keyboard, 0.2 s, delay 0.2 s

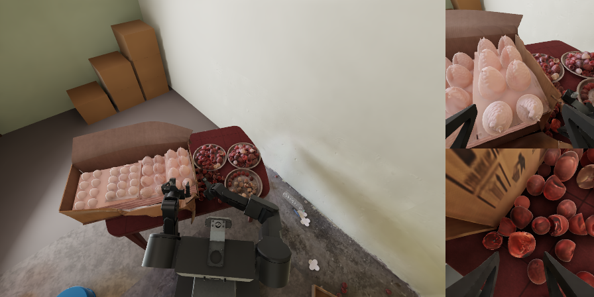R -85 1147 542, -42 86 28, 67 9 73, 52. L -232 920 493, 5 36 93, 100 -1 -5, 99. Camera 1204, 1 78 63, 100 -1 0

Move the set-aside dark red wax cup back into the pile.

R> a2 f5 w2
